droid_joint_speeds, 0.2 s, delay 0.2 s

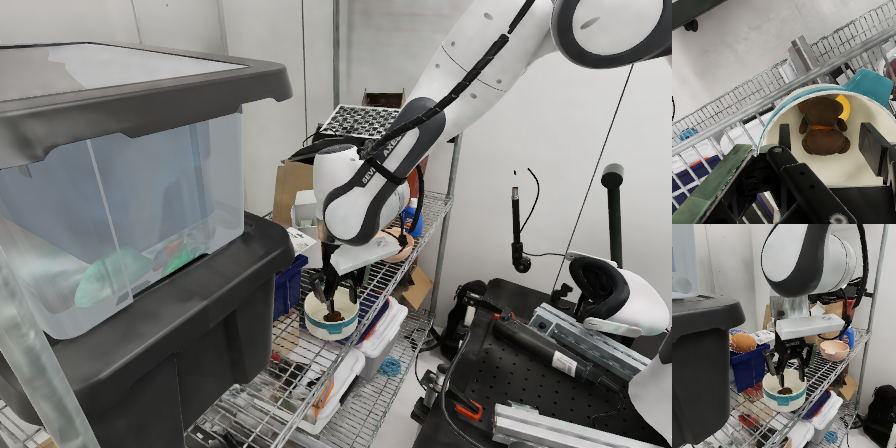R joints 10 36 -4 -113 6 146 24, 584 71 78, -7 3 -100, 40 92 0, 54. Camera 219 621 650, 50 -72 -49, -82 -57 0

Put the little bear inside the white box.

[0.00, 0.06, 0.00, 0.02, 0.01, 0.04, -0.01, 0.39]
